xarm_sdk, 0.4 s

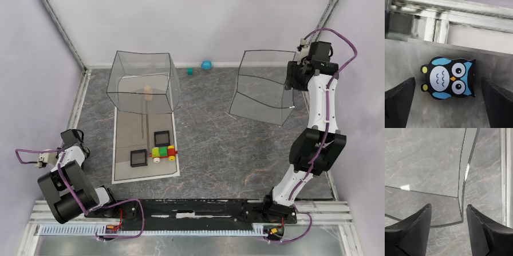R 442 -393 227, 61 -5 -79, -8 -100 0, 46. L 136 492 25, -15 68 -72, 98 19 -2, 84. Camera -167 -24 966, 49 2 -87, 3 -100 -1
right.set_servo_cartesian([442.2, -392.8, 227.4, -180.0, -37.6, -4.8])
right.set_gripper_position(458)
left.set_servo_cartesian([136.0, 492.1, 25.4, -178.4, -44.0, 99.7])
left.set_gripper_position(837)

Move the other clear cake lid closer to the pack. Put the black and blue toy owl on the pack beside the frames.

right.set_servo_cartesian([455.6, -414.8, 205.9, -179.6, -36.8, -9.6])
right.set_gripper_position(465)
left.set_servo_cartesian([135.9, 491.9, 25.2, -178.3, -44.0, 99.7])
left.set_gripper_position(844)
